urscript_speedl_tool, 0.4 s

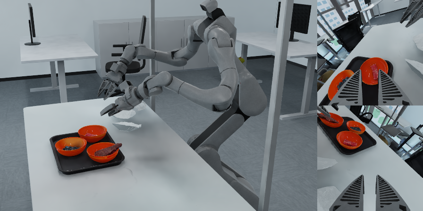R -340 707 2097, -49 69 -53, -87 -35 36, 35. L -268 688 1762, -73 57 38, 63 33 71, 46. Base. Camera 864, 0 34 94, 100 0 0

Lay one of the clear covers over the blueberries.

speedl(in_tool([0.000, 0.000, 0.000, 0.00, 0.00, 0.00]), a=5) # right
rq_move(179) # right
speedl(in_tool([0.019, 0.284, -0.057, -0.15, -0.05, -0.56]), a=5) # left
rq_move(105) # left
set_base([0.000, 0.000, 0.000])
